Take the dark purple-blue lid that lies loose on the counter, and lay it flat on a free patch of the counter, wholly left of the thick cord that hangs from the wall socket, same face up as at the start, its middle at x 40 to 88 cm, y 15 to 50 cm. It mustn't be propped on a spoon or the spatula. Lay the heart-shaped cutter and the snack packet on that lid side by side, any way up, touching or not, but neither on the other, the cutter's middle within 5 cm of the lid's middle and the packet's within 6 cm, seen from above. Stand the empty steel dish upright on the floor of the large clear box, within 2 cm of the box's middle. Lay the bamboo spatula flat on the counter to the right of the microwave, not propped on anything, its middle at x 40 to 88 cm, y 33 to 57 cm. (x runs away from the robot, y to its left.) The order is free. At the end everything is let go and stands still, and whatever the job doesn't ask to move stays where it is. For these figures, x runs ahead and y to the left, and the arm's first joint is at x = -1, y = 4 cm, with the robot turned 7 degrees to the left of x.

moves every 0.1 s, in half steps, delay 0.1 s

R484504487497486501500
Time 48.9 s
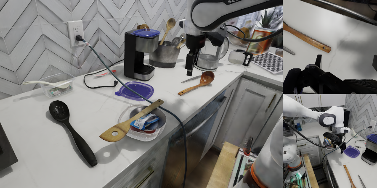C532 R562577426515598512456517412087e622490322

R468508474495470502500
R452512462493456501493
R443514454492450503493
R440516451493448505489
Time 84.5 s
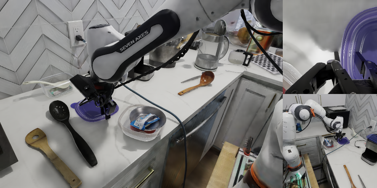C532 R473617393500600500437500578032e571500348

R500446500499496502500
R517412493494490503507
R537388485490484506507
R570386473486478509517
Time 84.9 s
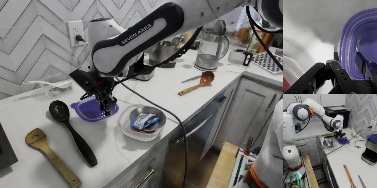C532 R473610393498600499435500576037e575498347

R599394461486474511512
R616424454486476509520
R621448450489478508511
R616466450490482506510
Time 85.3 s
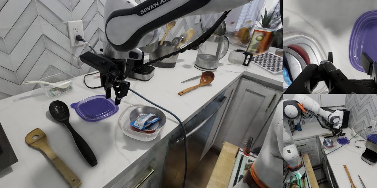C532 R483595389492599491426500567057e588492341

R586482464492488503500
R585486467492488503500
R586486468491486504500
R589486467491486504500
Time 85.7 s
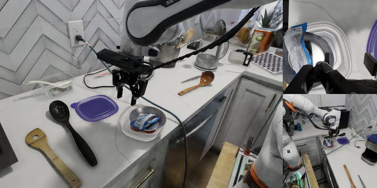C532 R495591383490599487421500561063e600489334

R576486474493490505500
R569484475493492505500
R561484478494492503500
R556486479494492503500
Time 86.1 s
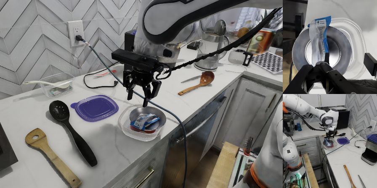C532 R505590379488598483417500556063e609489330

R549488483495494502500
R541490485495494502500
R535490489495496502500
R531492492495496502500
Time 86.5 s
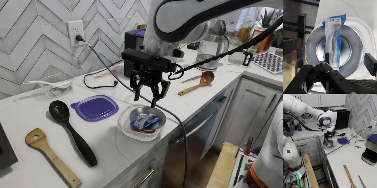C532 R511589377487597481415499552063e615489327

R529492492494498499500
R529492492494498499500
R527490491
R521492495
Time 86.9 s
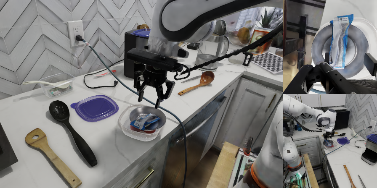C532 R514588375487597479414499551063e618490326

R515492497
R512494499
R509496500
R508496502
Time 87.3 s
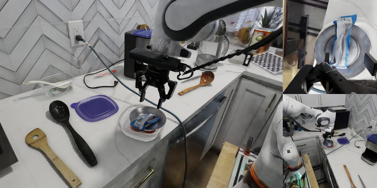C532 R515588375487597479414499550063e620490325

R505496503
R504496502
R500496500
R496496498
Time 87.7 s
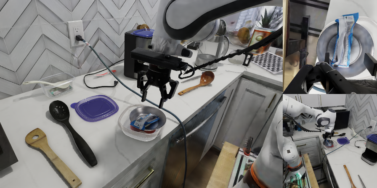C532 R517588375487597478414500551063e620490325

R496496498
R496498500
R496498500
R496498500
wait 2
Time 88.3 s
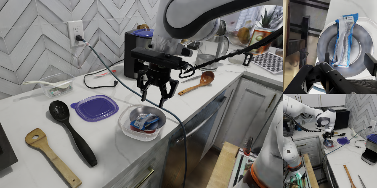C532 R517587375487597478414500551063e621490325

hold
hold
hold
hold
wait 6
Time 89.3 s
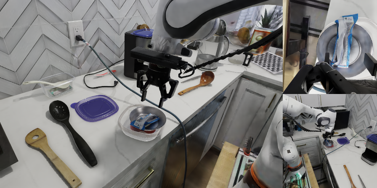C532 R516587375487597477414500551063e620490325

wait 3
R495522493500502500500
R491542486500504500500
R489558483502506501500
R486564484501508503500
R487560486503508504500
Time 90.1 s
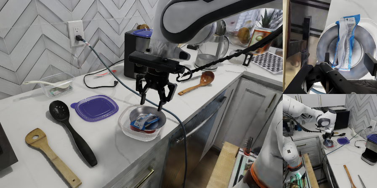C532 R516591374489597477414502552063e619490326

R489542490502506505500
R490534493503504506500
R490530493503504506500
R490528493503502506500
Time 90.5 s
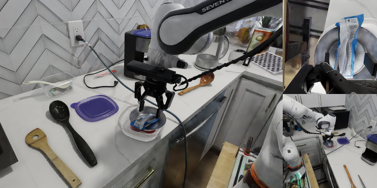C532 R515597372489597477415503553063e616489328

R493526492503502506500
R492526494504502505500
R492526494504502505500
R492522494503502506500
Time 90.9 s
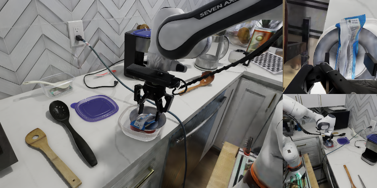C532 R515600372488597477415503553063e615489328

R492522494503502506500
R494520495503502506500
R494516495503500506500
R495514497
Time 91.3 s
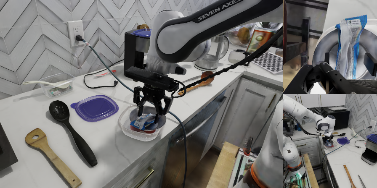C532 R514602371488597477416503554063e615489328

R495510497
R495510497
R495510497503500506500
R495510497503500506500
R497508496
